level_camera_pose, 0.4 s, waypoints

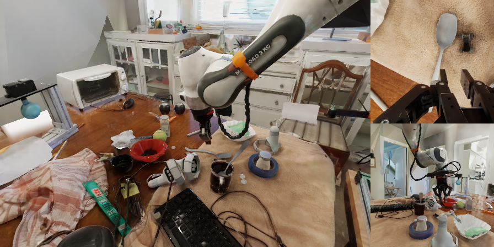R 85 430 597, 23 97 12, -18 16 -97, 22. Camera 528, -1 51 86, 100 1 0
R521607399523597512482516403022

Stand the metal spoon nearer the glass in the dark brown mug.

R525618406500600500461500408022
